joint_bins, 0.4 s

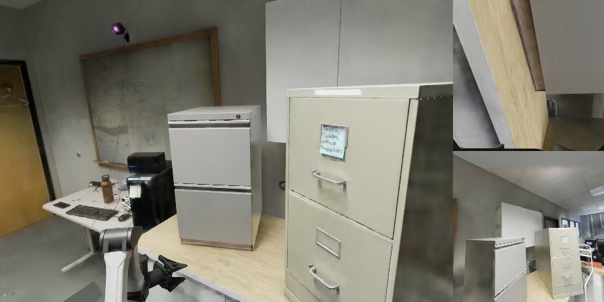R joints 36 120 27 78 43 -72, 379 94 54, 97 -13 -19, 16 -16 97, 59. Camera -272 -566 779, 82 53 -23, 53 -84 -5

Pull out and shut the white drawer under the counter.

184 178 165 116 165 139 204
